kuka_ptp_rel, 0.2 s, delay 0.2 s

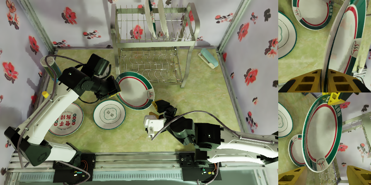R joints 78 44 42 -21 39 -50, 154 -66 275, 75 59 -30, 48 -17 86, 48. L joints -37 78 88 -69 13 -55, 237 87 273, 28 -47 -84, 19 -82 53, 6. Camera -171 0 951, 51 -1 -86, -1 -100 1

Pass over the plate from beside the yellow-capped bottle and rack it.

R: PTP_REL {A1 -0.09, A2 -0.14, A3 -0.56, A4 0.60, A5 -0.35, A6 -0.42}
R: GRIP(48.3)
L: GRIP(0.0)
